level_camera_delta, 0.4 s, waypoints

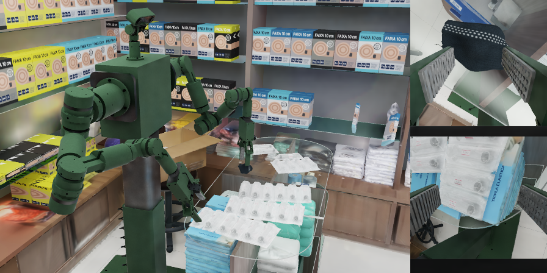R -14 761 1315, 40 85 35, -14 43 -89, 85. L 193 812 1880, -1 100 5, 31 5 -95, 56. Base. Camera 858, 0 34 94, 100 0 0

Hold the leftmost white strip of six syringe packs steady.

R500500500500500500500 L502506500502499499501 B500500500
